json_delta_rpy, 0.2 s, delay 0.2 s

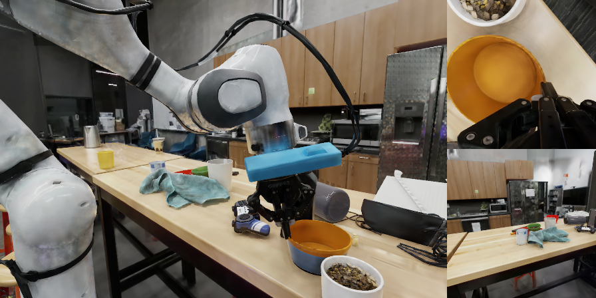R 245 -354 65, 8 -14 -99, -50 85 -16, 2. Camera -168 -470 295, 84 51 -15, 52 -86 -4

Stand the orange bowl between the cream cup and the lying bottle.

{"arm": {"position": {"x": -3.4, "y": 0.3, "z": 26.6}, "grip": 0.00}}
